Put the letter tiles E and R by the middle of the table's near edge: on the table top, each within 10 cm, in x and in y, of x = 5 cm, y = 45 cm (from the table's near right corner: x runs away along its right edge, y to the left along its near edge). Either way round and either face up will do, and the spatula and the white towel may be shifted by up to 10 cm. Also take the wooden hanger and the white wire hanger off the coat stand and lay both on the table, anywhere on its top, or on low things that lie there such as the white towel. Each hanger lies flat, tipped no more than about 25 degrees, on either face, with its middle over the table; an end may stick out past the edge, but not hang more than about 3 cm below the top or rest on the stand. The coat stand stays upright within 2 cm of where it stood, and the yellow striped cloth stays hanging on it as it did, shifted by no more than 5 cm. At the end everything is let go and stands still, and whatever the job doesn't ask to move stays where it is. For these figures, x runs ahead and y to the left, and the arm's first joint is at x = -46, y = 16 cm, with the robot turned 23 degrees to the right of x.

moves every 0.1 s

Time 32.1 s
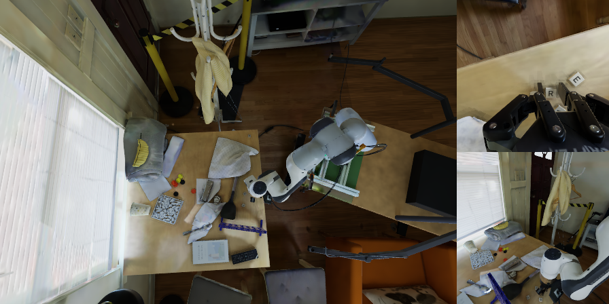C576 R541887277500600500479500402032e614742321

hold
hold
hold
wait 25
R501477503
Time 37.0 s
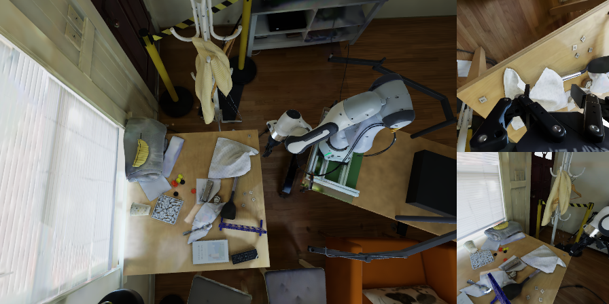C576 R556841335472590467468459415069e664711354

R514490544494500509500
R512493544494500509500
R510494537494500508500
R508497537494500509500
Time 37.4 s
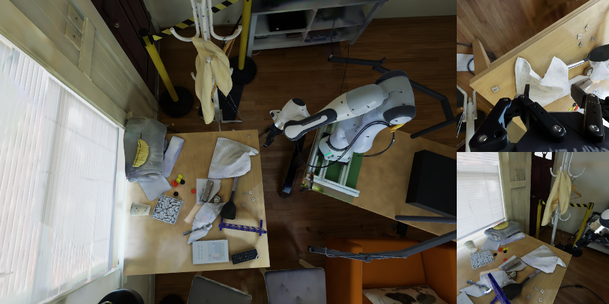C576 R557840349464586464468452418070e667711358

R506499538494500510500
R505500533494499509500
R502504535495500510506
R498507537495500510506
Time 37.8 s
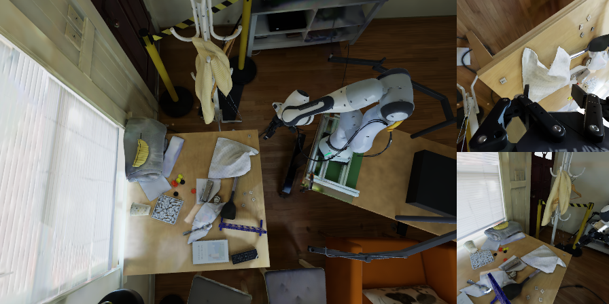C576 R557840359456581461471446421071e667711360

R495508537496500510505
R492512540496500510500
R489515542497500510500
R488517543497500510500
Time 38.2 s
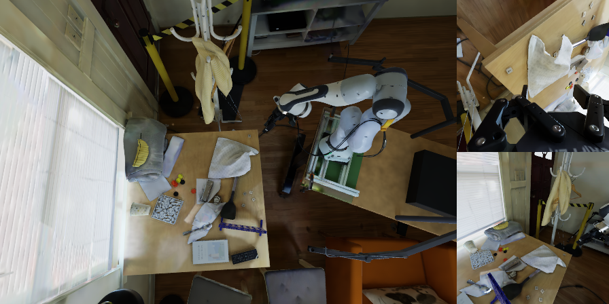C576 R555843371447573458475439425076e661712362

R487520544498501510500
R486523545498501510500
R486525545498501510500
R489520533499500508500
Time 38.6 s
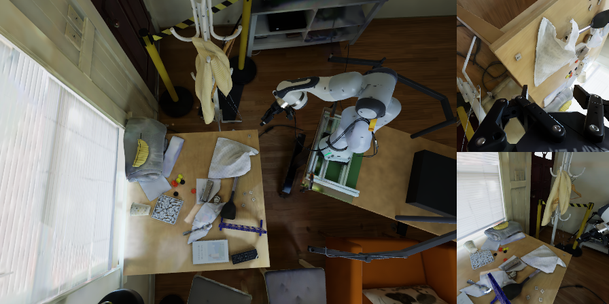C576 R552847382439567457479434428076e650714363

R489521534500500508505
R488521535499501508505
R486523540499501510500
R490520533499501508500
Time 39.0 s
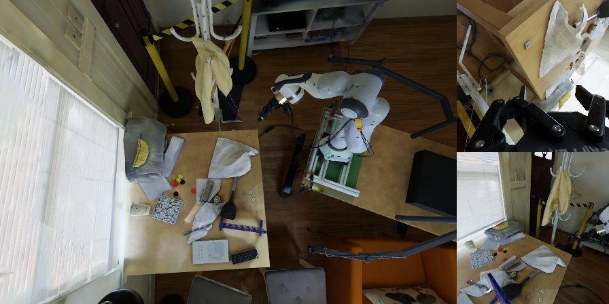C576 R548853393433560457484431429081e637719366

R491522535499501508500
R490522536499501508500
R488523540498501510500
R491520533499501508500
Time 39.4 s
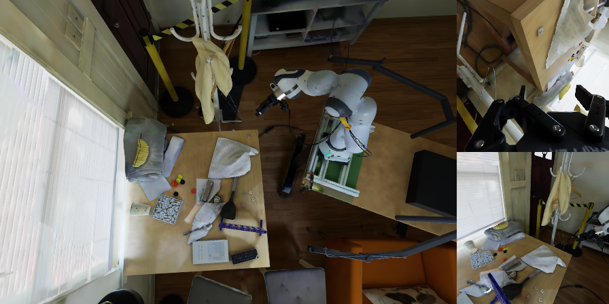C576 R546857402428554457487429431081e627725369

R491522534499501508500
R489523534498501508500
R486523538498501510500
R489520530498501508500
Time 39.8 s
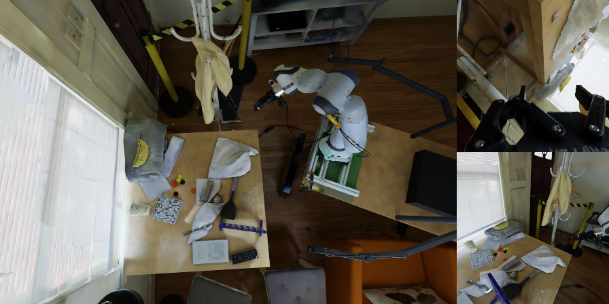C576 R543862413423548458491427433081e618733376

R489522531498501508505
R488522533498501509505
R486522536498502510505
R489519530498501509500
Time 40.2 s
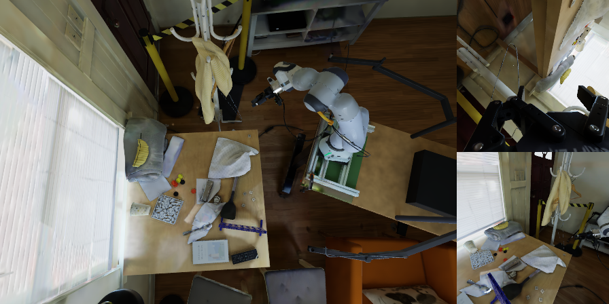C576 R539868424418540458496425434086e612744384

R491518527498501508500
R491515523498501507500
R491513521498501507500
R492510518499501506500
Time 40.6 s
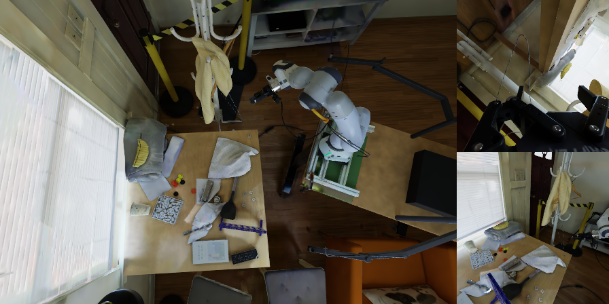C576 R537873431416535459499423436087e610752390

R494509516499501506500
R495507513499501505500
R496505511499500505500
R496504510499500505500
